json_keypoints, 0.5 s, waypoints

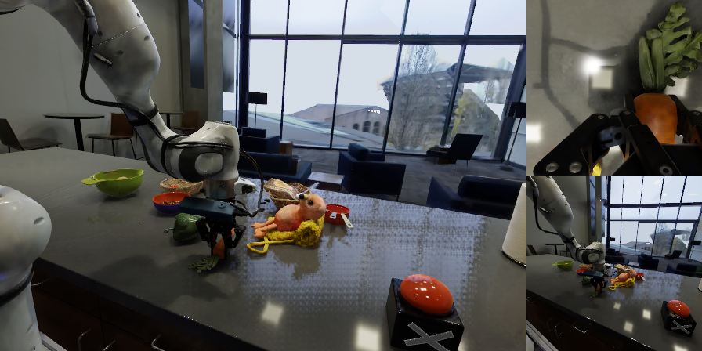R 421 -117 16, -1 0 -100, -11 99 0, 36. Camera -121 -482 413, 88 40 -26, 43 -90 4
{"arm": {"points": [422.1, -117.1, 136.0, 424.2, -144.9, 16.0, 418.2, -89.2, 16.1]}}

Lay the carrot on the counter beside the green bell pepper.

{"arm": {"points": [433.1, -116.9, 134.7, 434.1, -126.6, 14.7, 431.8, -106.6, 14.8]}}
